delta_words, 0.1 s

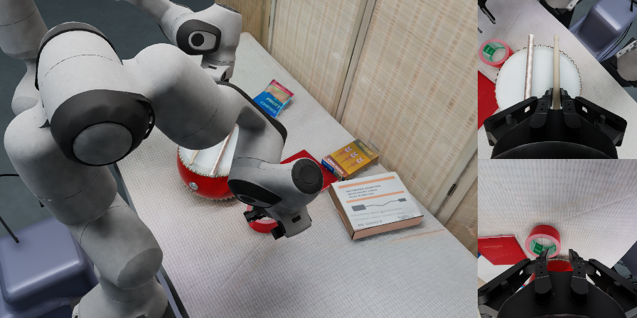R 66 899 641, -21 90 38, -87 1 -50, 40. L -83 832 899, -19 93 -33, -96 -10 27, 14. Camera 1006, 1 73 68, 100 -1 0

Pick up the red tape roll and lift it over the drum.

R left 5 down 7 away 7 tipaway 2 tipleft 1 close 1 L right 7 down 11 near 3 tipnear 1 tipright 1 close 14
